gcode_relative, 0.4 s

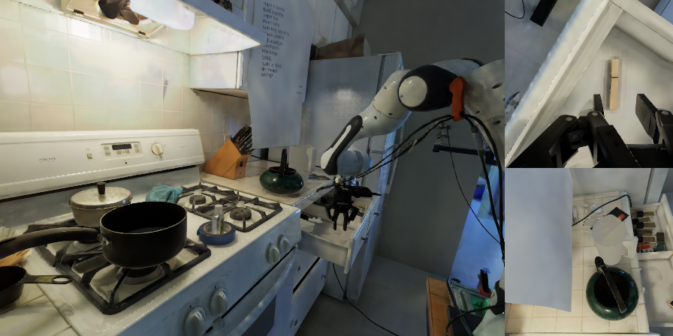R 447 -339 111, -11 15 -98, 84 54 -1, 37. Camera 259 671 544, 53 -82 -22, -83 -55 8

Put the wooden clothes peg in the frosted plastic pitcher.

G91 G1 X-1.0 Y1.6 Z-13.1 A0.1 B-0.1 C0.2 S37.0
